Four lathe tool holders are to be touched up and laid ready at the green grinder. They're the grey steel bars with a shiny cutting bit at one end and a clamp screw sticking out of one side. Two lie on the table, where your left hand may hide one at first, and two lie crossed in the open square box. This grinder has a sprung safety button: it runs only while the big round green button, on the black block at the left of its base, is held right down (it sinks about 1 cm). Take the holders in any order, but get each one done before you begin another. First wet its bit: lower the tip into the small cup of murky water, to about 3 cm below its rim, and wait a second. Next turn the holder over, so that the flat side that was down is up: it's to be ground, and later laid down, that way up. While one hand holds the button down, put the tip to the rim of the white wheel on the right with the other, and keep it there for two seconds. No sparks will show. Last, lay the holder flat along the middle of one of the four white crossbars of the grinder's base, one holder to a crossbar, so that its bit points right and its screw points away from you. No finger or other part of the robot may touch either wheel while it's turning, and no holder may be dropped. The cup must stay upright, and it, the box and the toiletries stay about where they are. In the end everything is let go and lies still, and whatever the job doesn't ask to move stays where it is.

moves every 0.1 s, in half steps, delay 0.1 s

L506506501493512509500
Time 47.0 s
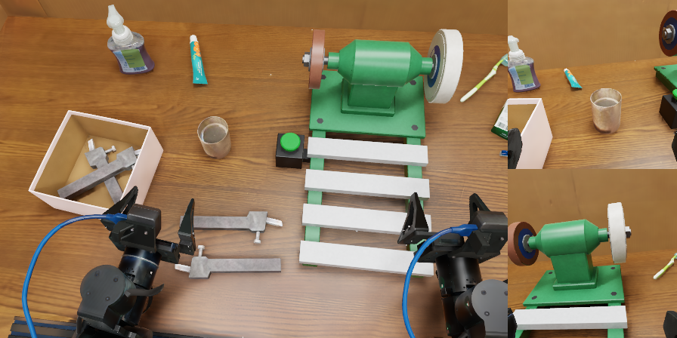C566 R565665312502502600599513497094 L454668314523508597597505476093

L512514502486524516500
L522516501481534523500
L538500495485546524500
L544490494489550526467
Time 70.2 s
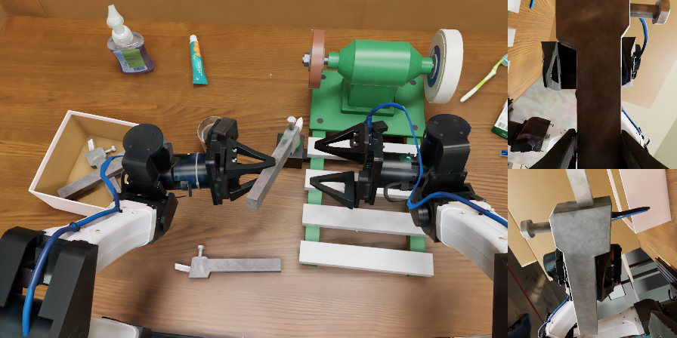C566 R513659323401505514500594466075 L499655319600499502499406533024

L509514521498490502490
L507512521500488502490
L507510521502488502490
L507510521502488502490
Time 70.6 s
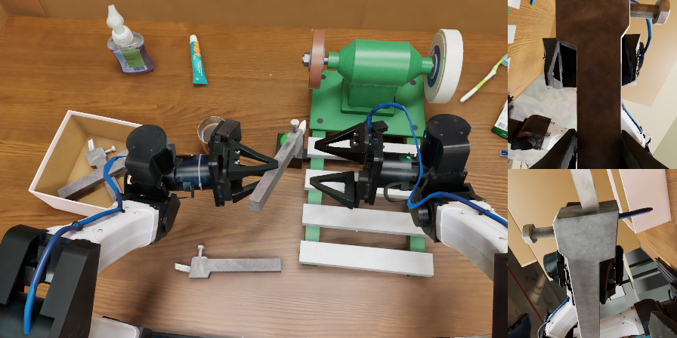C566 R513659323401505514500594466075 L500655319600499501499406534024

L507510521502488502490
L505510522502490502490
L502508518502492500490
L502502512
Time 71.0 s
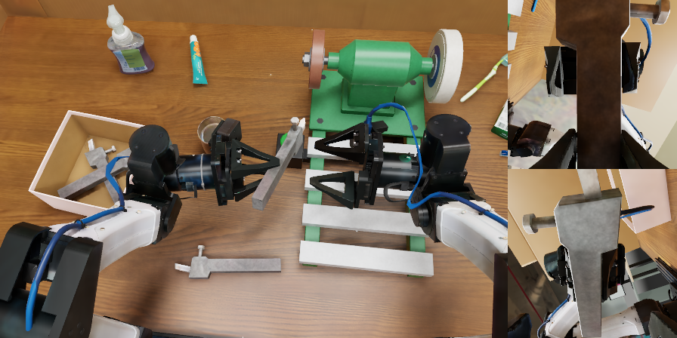C566 R513659323401505514500594466075 L501657320600500504499406534024

L501498504
L500496500
L500496498
hold
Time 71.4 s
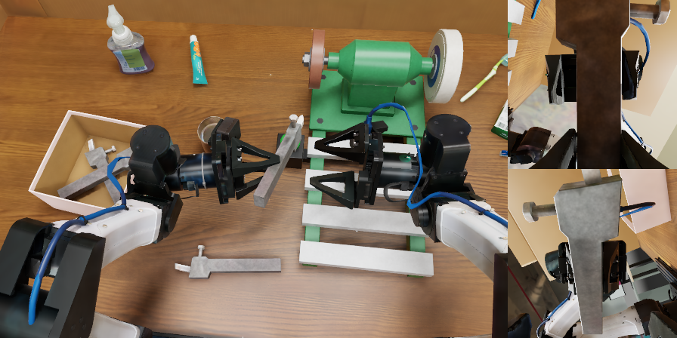C566 R513659323401505514500594466075 L501657322600500507498406533024

hold
hold
hold
hold
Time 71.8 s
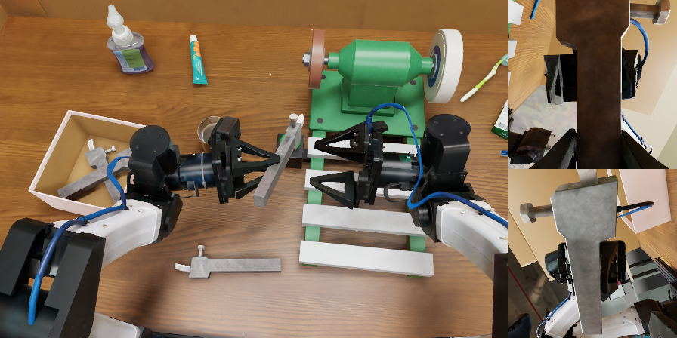C566 R513659323401505514500594466075 L501657322600500507498405532024

R481496506502500502500
R466494514506500501500
R470502514
R474516519492502499500
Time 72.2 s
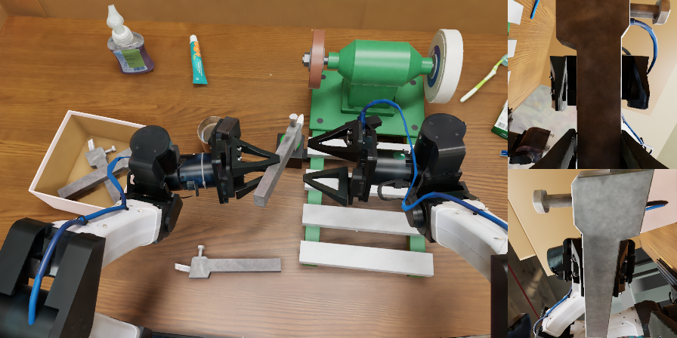C566 R509656323401503511500596471075 L501657322600500507497406533024

R476518521494504499500
R474516521
R478516519
R486516518
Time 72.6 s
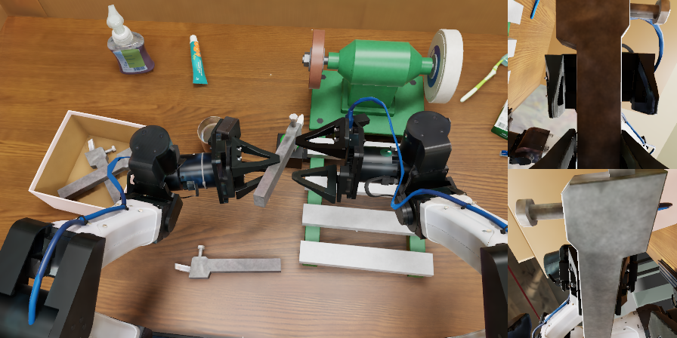C566 R505657324401504512500595470075 L501657322600500507497406533024

R488514516
R486514516
R484514514
R482516514
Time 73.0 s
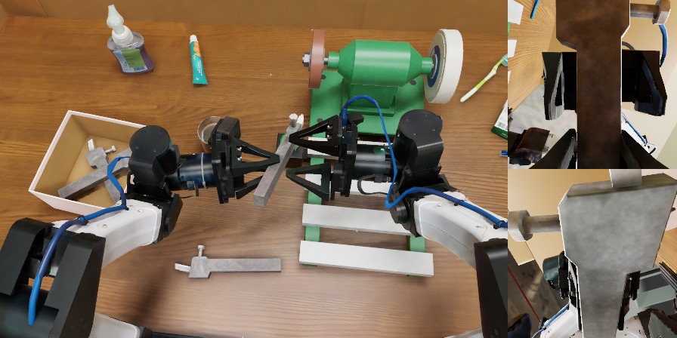C566 R503657325401504512500595469075 L501657322600500507497406533024

R488516514
R494516513
R497514510
R499514508
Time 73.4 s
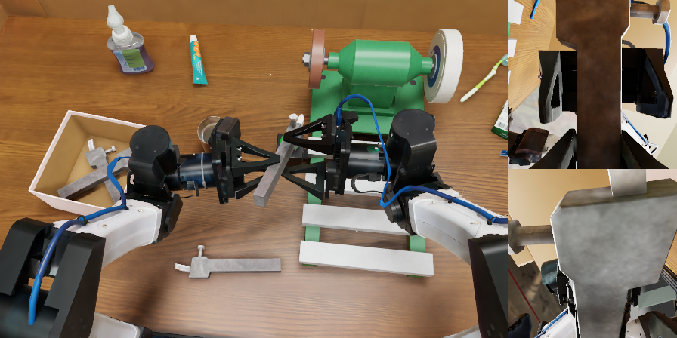C566 R501657326401504513500595469075 L501657322600500507497406533024

R499514508
R499514508
R499512506
R498506502
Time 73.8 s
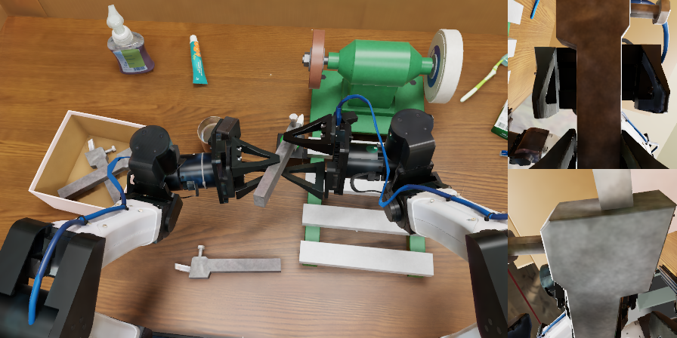C566 R501659327401504513500595468075 L501657322600500507497406533024

R500500502
hold
hold
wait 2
R500502500500500500460
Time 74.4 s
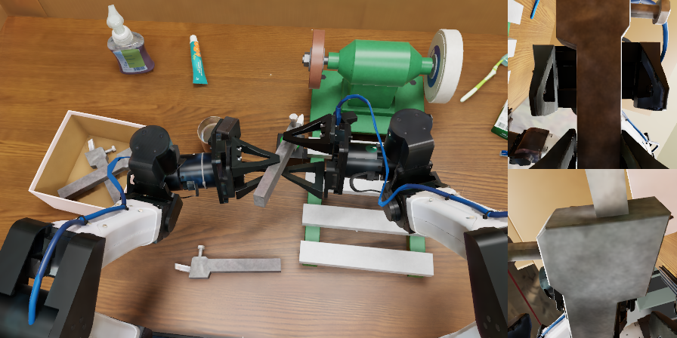C566 R501659327401504513500595468075 L501657322600500507497406533024

R500502500500500500460
R500500500500500500460
R500500498500500500465
R500500498500500502476
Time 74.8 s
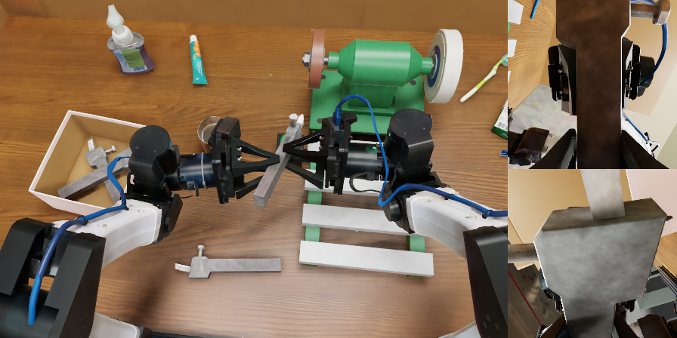C566 R501659327401504513500595468025 L501657322600500507497406533024

R500500498500500500476
R500500498498500500476
L502500500498500500522
L502500500498500500522
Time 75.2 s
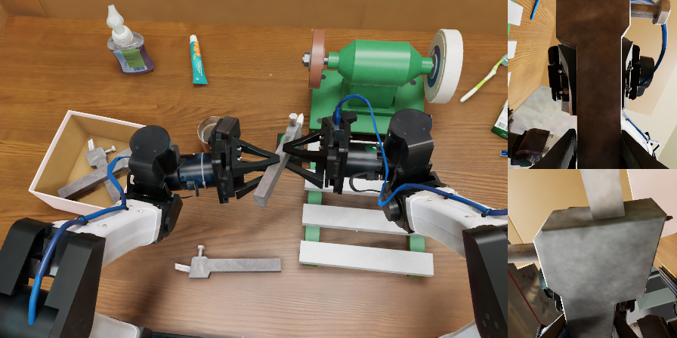C566 R501659327401504513500595469025 L501657322600500507497405532026

L500500500498500500518
R501498496
R501498496
R499498496
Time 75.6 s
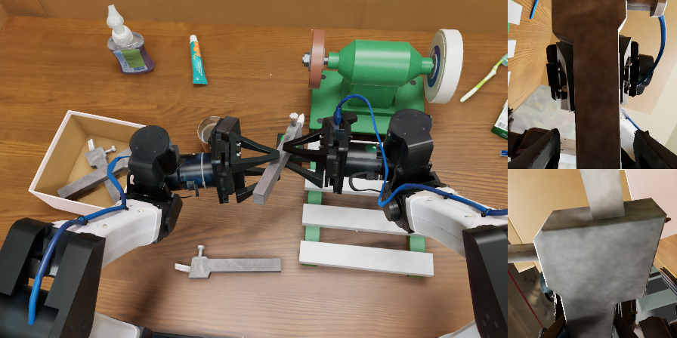C566 R501659328401504514499594467025 L501657322600499506497405532045

R499498496
R501498496
R499498496 L483502508497498506500
R499498496 L466504514496496513500
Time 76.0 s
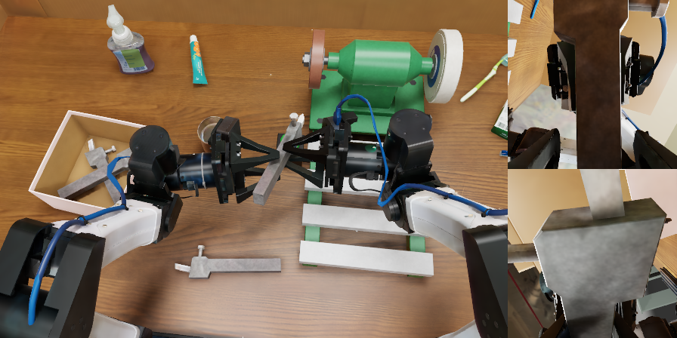C566 R501659328401504514499594467025 L501657322600501506498406535045

R515498490503498494490 L458498517506494513500
R529496486502496488490 L457490524520494514500
R534482486514496486490 L469498526519494520500
R539454493533494488490 L477502529521494526500
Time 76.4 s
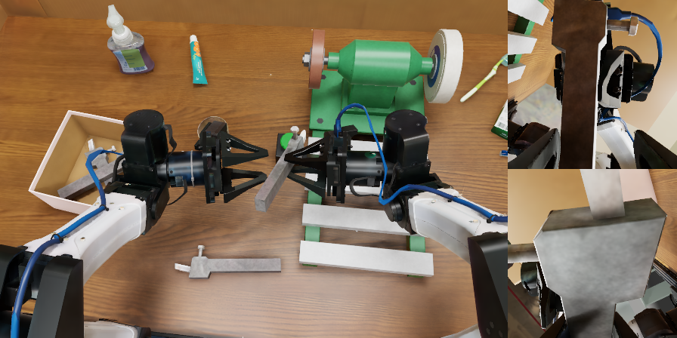C566 R502666325402513512506588453025 L496659323599511508506412548045

R537444503541492489490 L491506541522492533500
R535444508545490488490 L497514553521488542500
R537452507545488488490 L506526560518486548460
R539456509543486487490 L514542561510484551460
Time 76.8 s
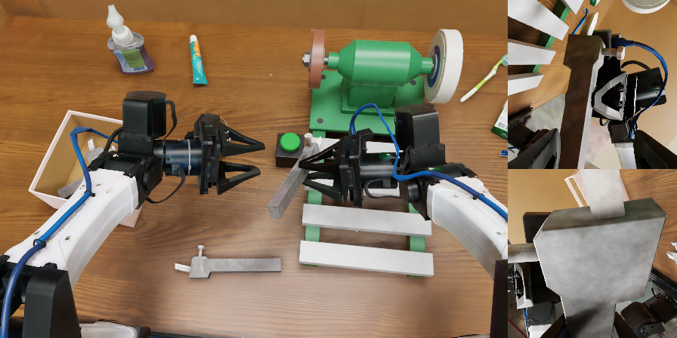C566 R509667322404526509518584450025 L495659328595530512521415549022

R546462512544486482490 L518554560503482554479
R551470520546484480490 L516558561497480557500
R564492524541484473490 L514556563495480557500
R574506525538482465490 L512556563493478557500
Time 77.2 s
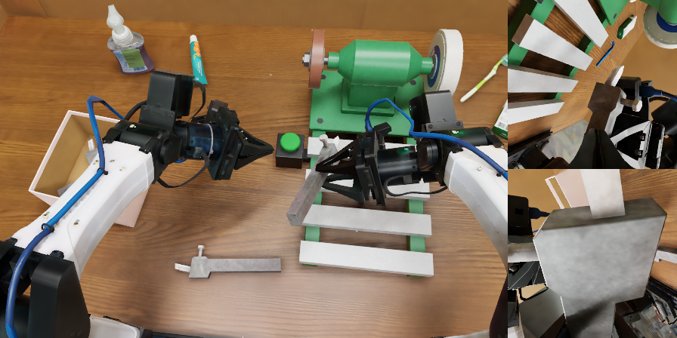C566 R517665320409540504534582453025 L500663334582555515540425553000

R584512526535482459490 L510558563493478555500
R586516527533482458490 L510558561491476556500
R562510524527486472490 L500548546493480541500
R563514520518488469490 L500548546493480541500
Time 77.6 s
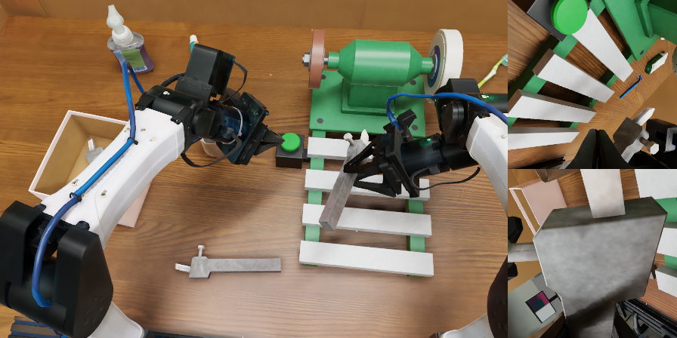C566 R530669322420560502556576466025 L504668341565574517553439560000

R570518513512490466490 L502548546490480546500
R556510515509494475490 L505542542493484537500
R564514514508494471490 L503548542493484539500
R570518511504492465490 L502552544491480543500
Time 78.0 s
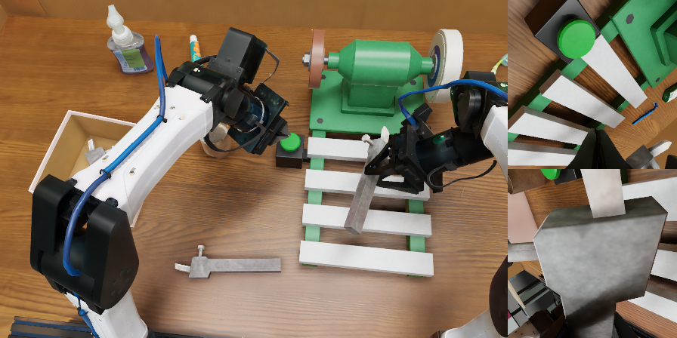C566 R539673322432573501570565471025 L506672345550585515559453566000

R558512513503494473490 L501546540494484535500
R566516514502494468490 L501556536493484539500
R576520509501494464490 L498558534489482544500
R562514508502496471490 L500550534494486535500
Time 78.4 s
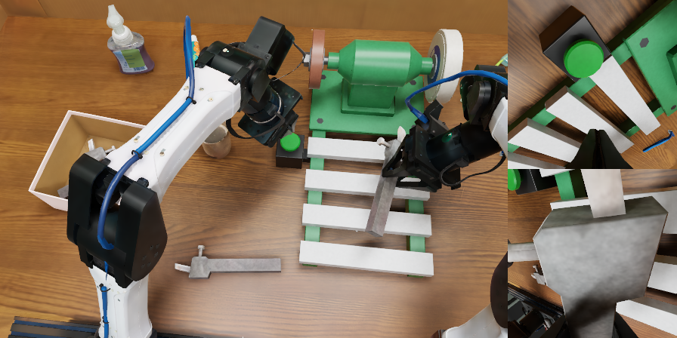C566 R549677322447584499582551474025 L508675349533594513562468572000

R570518509502496466490 L497570527494484535500
R578520510501494460490 L489580522493484539500
R589524517500494454490 L488586520495486537500
R595526520500494450490 L490584513496488531500
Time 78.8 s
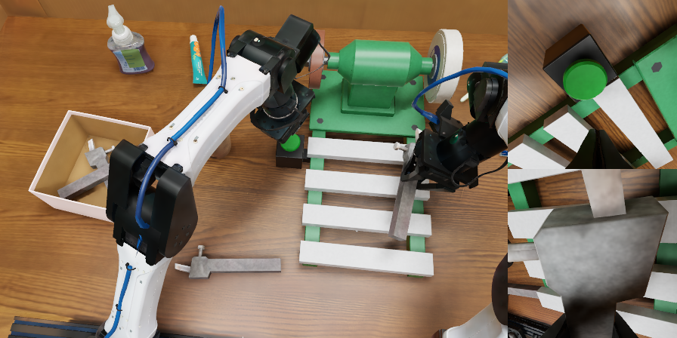C566 R559680322464593496591534477025 L510683352518598511562480576000

R573518519499496462490 L485562510497490523500
R562510530501496464490 L485544510500492516500
R553504540502498466490 L487538510500496512500
R548504546502498466490 L489540507499498510500
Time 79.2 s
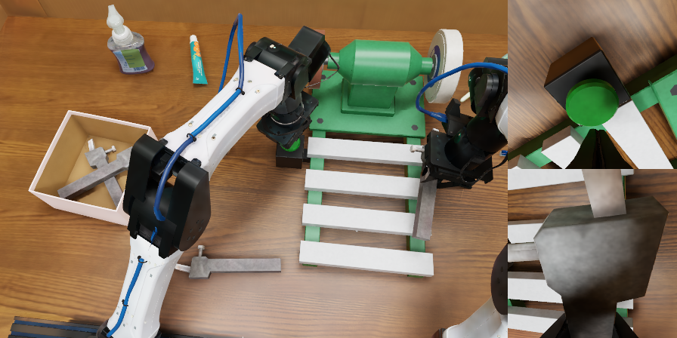C566 R568684325482598495596517479025 L509688352512599510561484578000

R535502534501500474490 L491540505499498510500
R522500531499500480490 L488544503497498510500
R518496532500500484490 L486546500496498513500
R516494534502502486490 L486548498496498513500
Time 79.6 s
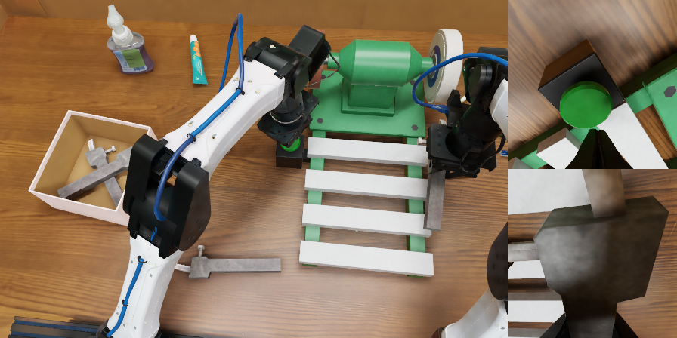C566 R571685329492600495598507481025 L510688353513598512560483578000

R514496530500502488490 L488550498496498513500
R514496529500502488490 L485552496494498513500
R513496523501502490490 L485552494493498511500
R512496517501502492490 L485556492492498513500
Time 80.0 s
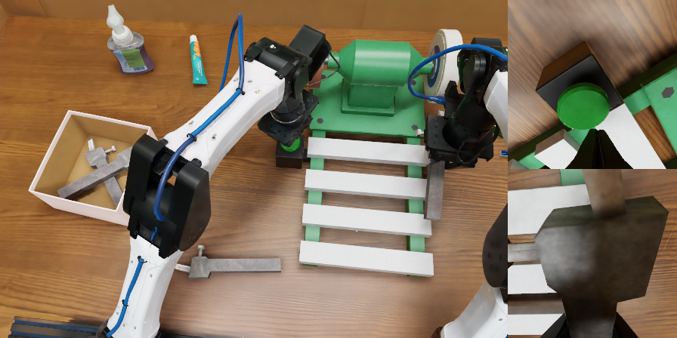C566 R572685333495600496598504482025 L510688353513598513560482578000

R510494513499502494490 L483560490490498513500
R509494511499502494490 L483556492490500513500
R509494509499502494490 L483556492492500513500
R509494507 L483552492492500513500
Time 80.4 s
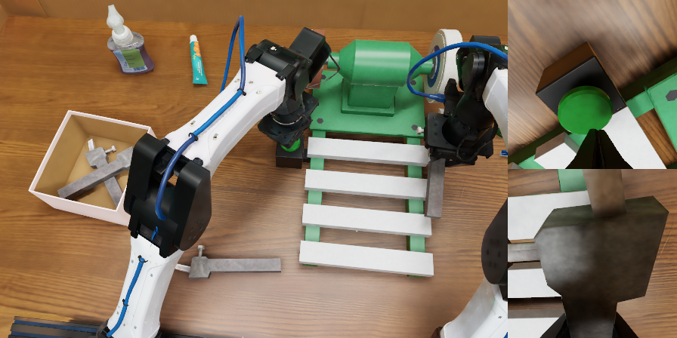C566 R572685333496600496598503482025 L510690353512599512560483578000

R507496505 L485548492492500513500
R504498503 L485548494494500513500
L485546494494500513500
L485540494493500511500
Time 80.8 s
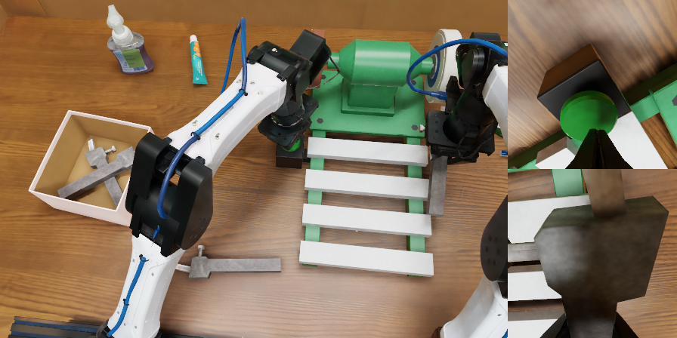C566 R573684334498600496598501481025 L509692353510599511560485578000

L491524495497500506500
L494514497
L494514497
L496508499
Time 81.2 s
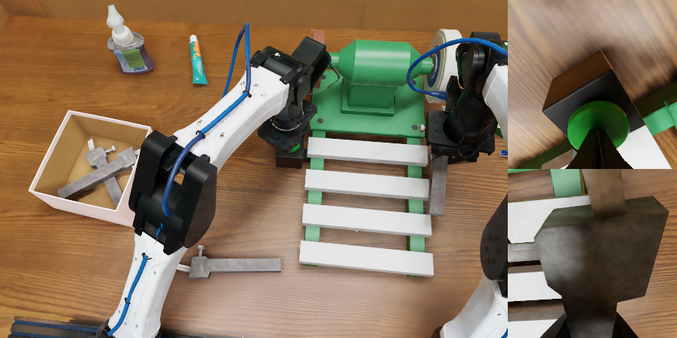C566 R573684334498600496598501481025 L508695352508599509561488579000

L496508499
L496508499
L496508499
L496506499
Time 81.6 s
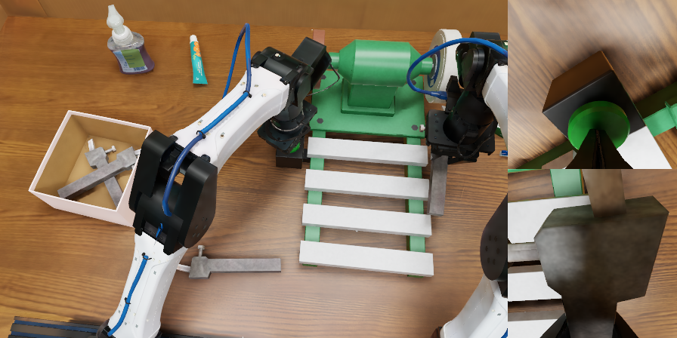C566 R573684334498600496598501481025 L508695352507599509561488579000

L496504499
L498504498
L498504498
L498504498
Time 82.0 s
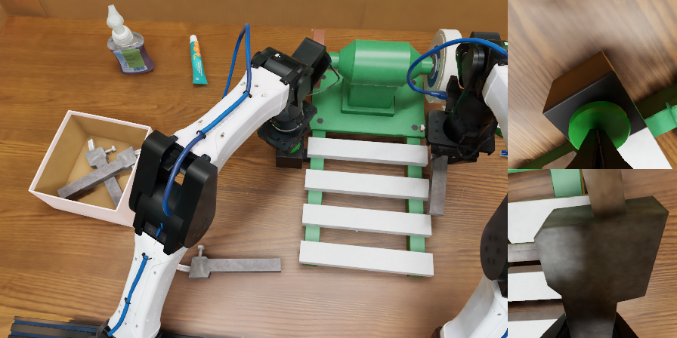C566 R573684334498600496598501481025 L508695352507599509561488579000

hold
hold
hold
hold
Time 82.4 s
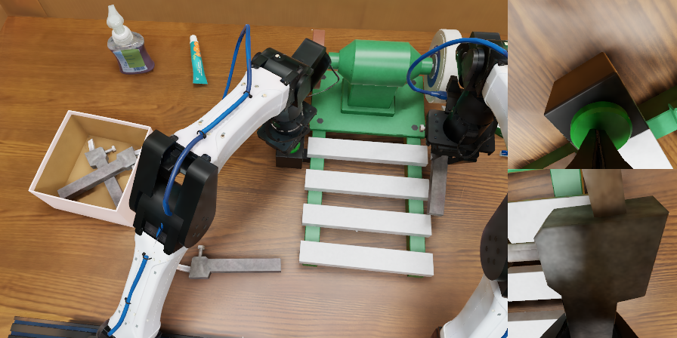C566 R573684334498600496598501481025 L508695352507599509561489579000

hold
hold
hold
hold
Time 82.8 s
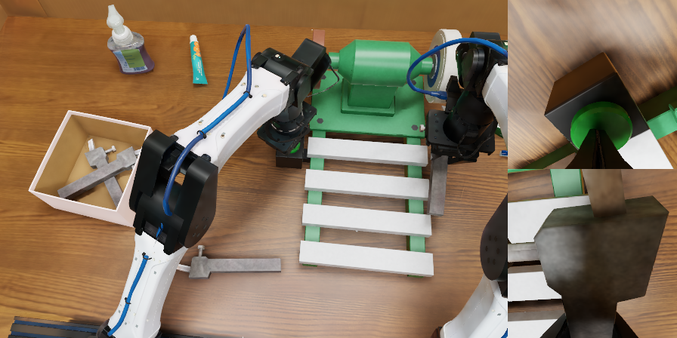C566 R573684334498600496598501481025 L508696352507599509561489579000

hold
hold
hold
hold
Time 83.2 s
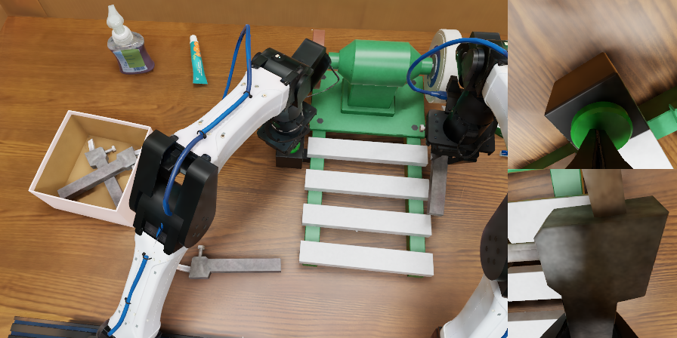C566 R573684334498600496598501481025 L508696352507599509561489579000

hold
hold
hold
hold
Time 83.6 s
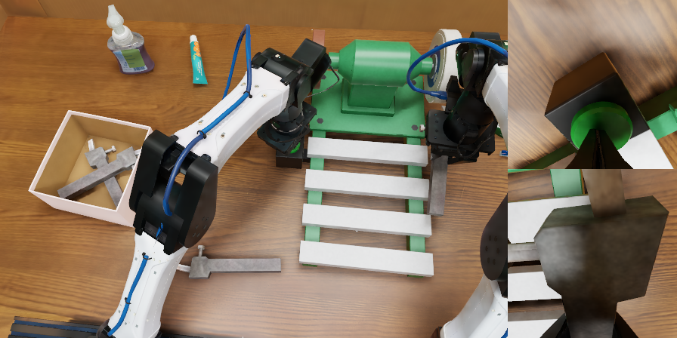C566 R573684334498600496598501481025 L508696352507599509561489579000

hold
hold
hold
hold
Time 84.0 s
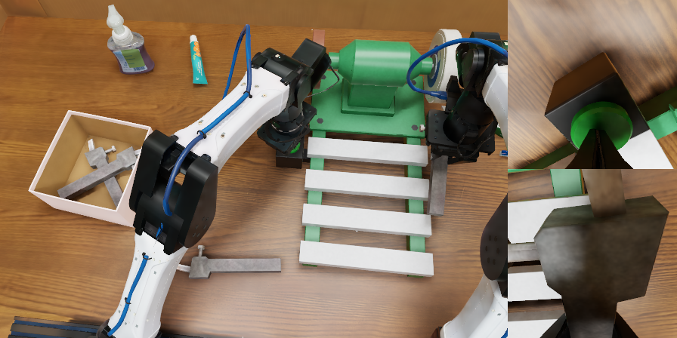C566 R573684334498600496598501481025 L508696352507599509561489579000

hold
hold
hold
hold
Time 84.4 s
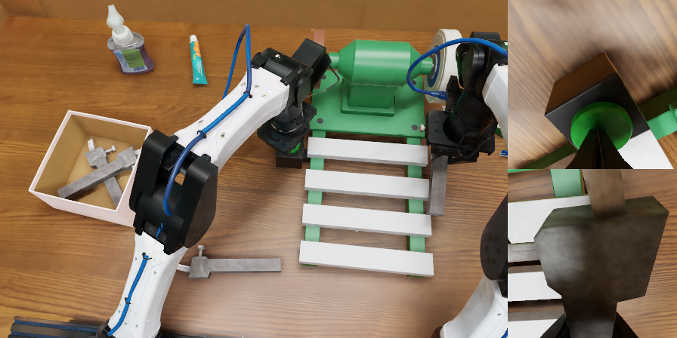C566 R573684334498600496598501481025 L508696352507599509561489579000

hold
hold
hold
hold
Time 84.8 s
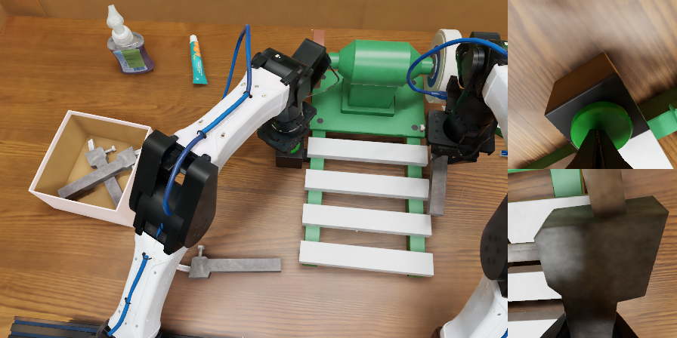C566 R573684334498600496598501481025 L508696352507599509561489579000

hold
hold
hold
hold
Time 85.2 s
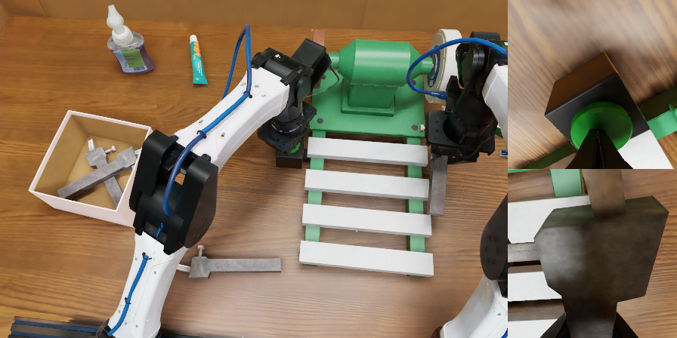C566 R573684334498600496598501481025 L508696352507599509561489579000

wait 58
R500490500 L495518495494500503500
R500480500500502498490 L491536489491500507500
R500472502501502496490 L488552485487500508500
R501470504501502494490 L485568480483500510500
R502472504501502494490 L482582472481500512500
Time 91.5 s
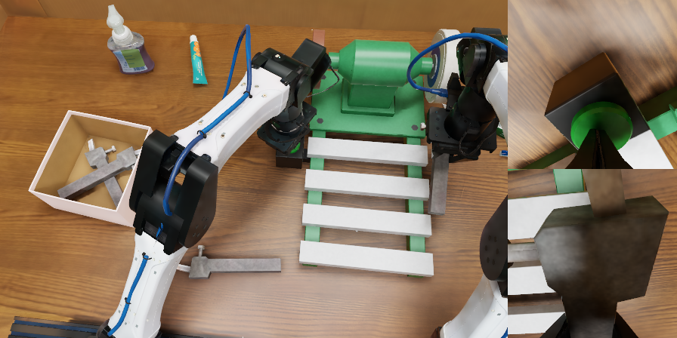C566 R572680334499600495598500481024 L508696352507599509561489579000

R504474503501504494490 L480596466478500515500
R505486509501504496490 L480592466478500515500
R506496515 L478592467478500515500
R506502519 L478592467478500515500
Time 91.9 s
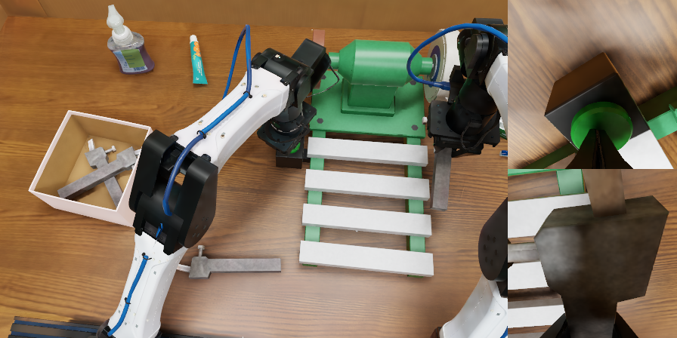C566 R572677335500600496598499480024 L508696352507599509561489579000

R506504519 L478592467478500515500
R506502519 L478592467478500515500
R507502523 L478592467478500515500
R506504517 L478592467478500515500
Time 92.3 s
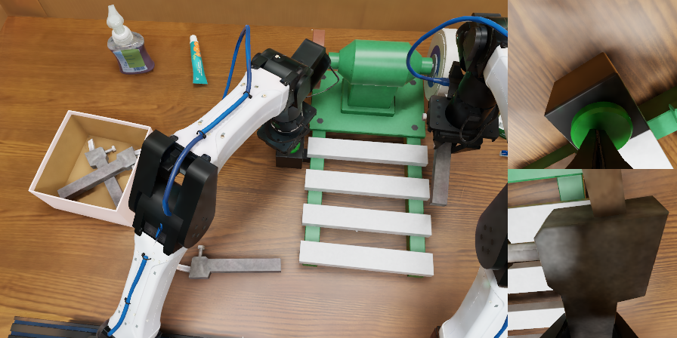C566 R573677337500600494598499480024 L508696352507599509561488579000

R506506515 L478592467478500515500
R506506513 L478592467478500515500
R506506513 L480592466478500515500
R506506513 L480592466478500515500
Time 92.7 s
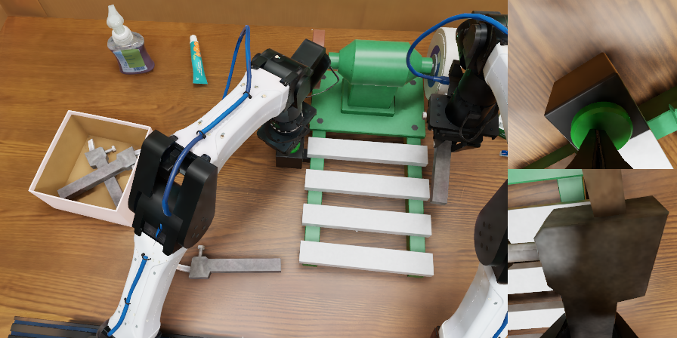C566 R573677337500600493598499480024 L508696352507599510561488579000

R506506513 L478592467478500515500
R505506511 L478592469478500515500
R505506511 L478592469478500515500
R505506511 L478592467478500515500
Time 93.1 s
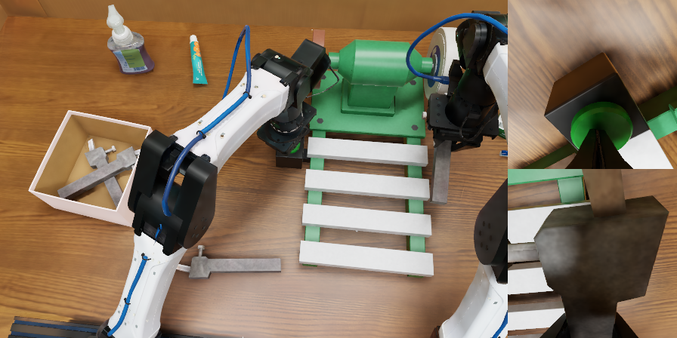C566 R573677337500600493598498480024 L508696352507599510561488579000

R505504509 L478592467476500515500
R505504509 L478592467476500515500
R505506509 L480592468478500515500
R505506509 L482590470478500515500
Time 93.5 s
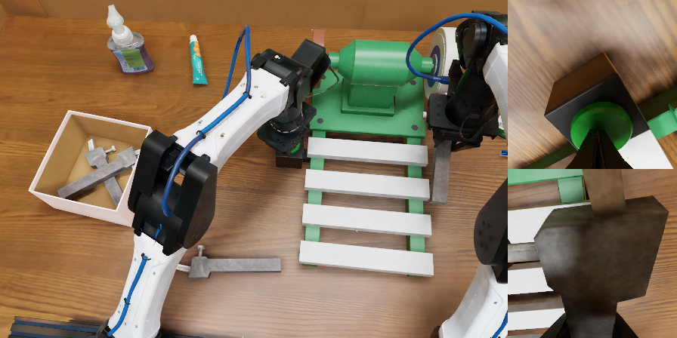C566 R573677337500600493598498480024 L508696352507599510561488579000

R505504509 L480592468478500515500
R505504509 L480590470478500515500
R505504509 L480592470478500515500
R505504509 L480592470478500515500
